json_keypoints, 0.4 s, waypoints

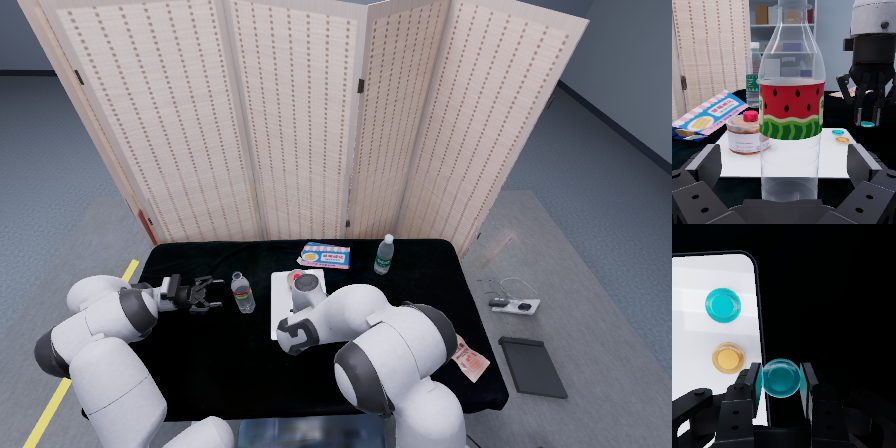R 439 37 64, 0 2 -100, -99 -12 0, 26. L 545 362 122, 20 -98 -3, -98 -20 0, 85. Camera -60 -49 1156, 69 1 -72, 5 -100 4
{"right": {"points": [438.9, 34.6, 184.0, 462.0, 39.6, 64.1, 416.0, 34.3, 63.9]}, "left": {"points": [521.3, 479.8, 125.0, 493.6, 351.8, 121.8, 596.4, 372.6, 121.8]}}

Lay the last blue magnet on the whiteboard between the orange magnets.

{"right": {"points": [466.5, 77.9, 167.6, 482.7, 80.3, 47.7, 450.8, 76.0, 47.6]}, "left": {"points": [521.3, 479.8, 124.9, 493.6, 351.8, 121.7, 596.5, 372.6, 121.8]}}
